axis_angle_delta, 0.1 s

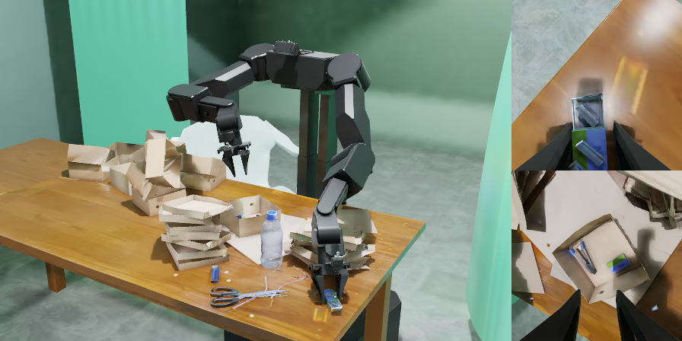R 400 62 200, -3 26 -97, 56 -79 -23, 35. L 570 547 16, 36 38 -86, 75 -66 2, 39. Camera 1661 1268 843, -70 -63 -34, -67 74 0

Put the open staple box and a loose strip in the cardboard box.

right position: 4.0 -2.1 0.8; rotation: -0.22 -0.07 -0.97 7.2; gripper: 3.6
left position: -0.3 0.2 0.3; rotation: 0.10 0.01 1.00 5.6; gripper: 4.0
